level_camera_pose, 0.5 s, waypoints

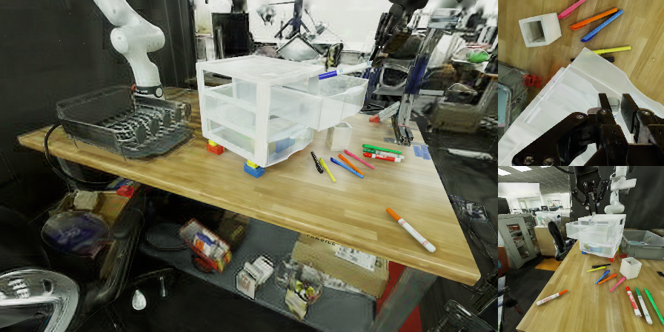R 310 92 630, -10 97 23, -12 22 -97, 14. Camera 445, 1 54 84, 100 -1 0
R578523408490597523488522403014

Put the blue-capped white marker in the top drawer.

R563533418477597490541501409000
